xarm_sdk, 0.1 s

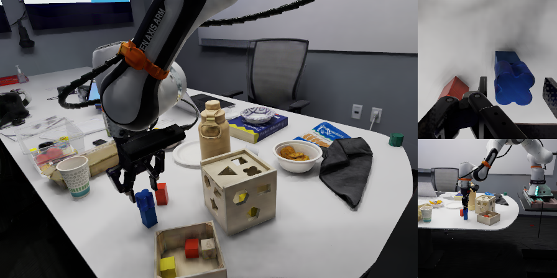R 597 325 100, 1 0 -100, -1 100 0, 58. Camera 78 555 481, 68 -60 -42, -69 -72 -8
arm.set_servo_cartesian([597.2, 325.2, 100.3, -180.0, 0.4, -179.6])
arm.set_gripper_position(561)

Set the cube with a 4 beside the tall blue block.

arm.set_servo_cartesian([578.4, 317.9, 137.4, -179.8, 0.1, -178.5])
arm.set_gripper_position(553)
